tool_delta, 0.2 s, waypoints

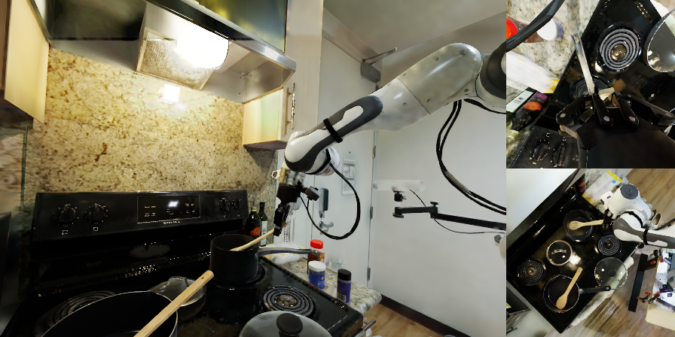R 95 202 697, -19 98 8, -35 1 -94, 26. Camera 373, 0 -1 100, 100 -5 0

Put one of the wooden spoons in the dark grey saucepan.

R490496508499501499474
